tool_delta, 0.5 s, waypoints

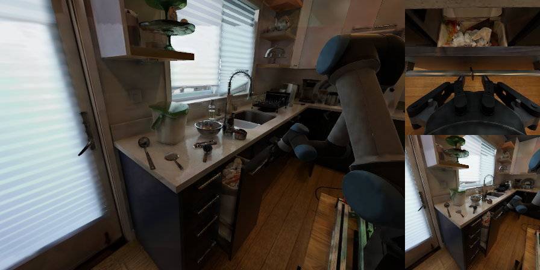R 400 518 838, -32 90 29, 68 1 73, 44. Camera 432, 1 37 93, 100 -2 0

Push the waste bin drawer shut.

R536500515499505500500
